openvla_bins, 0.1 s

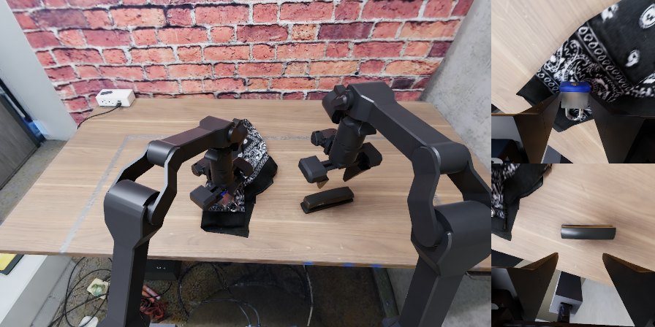R 220 45 639, 1 68 74, 95 -23 19, 69. L -60 100 733, -1 71 70, 66 -52 53, 42. Camera 633, -1 -69 -72

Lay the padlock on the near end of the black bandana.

128 128 128 128 128 128 204 128 123 123 129 128 128 148
